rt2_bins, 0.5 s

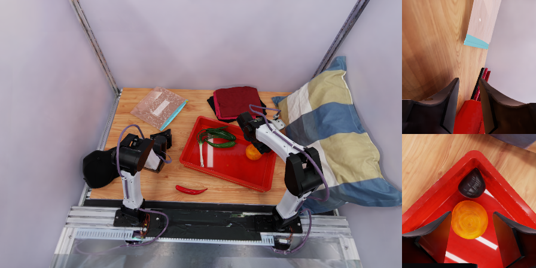R 342 -252 114, 36 -61 -71, -86 -51 0, 65. L 431 218 34, 92 13 -37, 37 5 93, 32. Camera -166 32 995, 53 1 -85, 3 -100 1

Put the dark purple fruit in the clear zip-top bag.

0 128 128 128 128 128 128 66 128 128 128 129 128 128 163
